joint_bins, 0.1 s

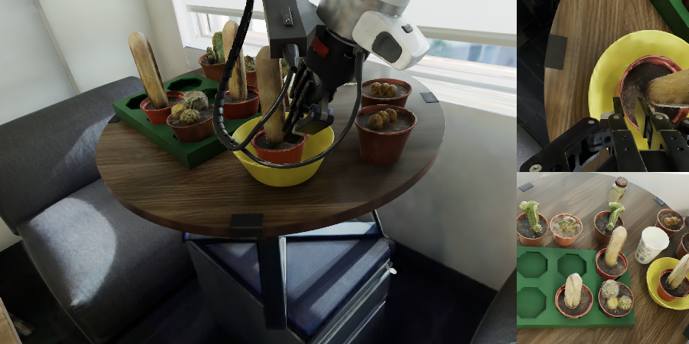R joints -31 36 -2 -76 17 89 4, 567 -263 109, -18 43 -88, 67 71 22, 19. Camera 229 -578 379, 52 62 -59, 71 -70 -11

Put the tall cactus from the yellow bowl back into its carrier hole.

128 127 128 124 128 131 128 56
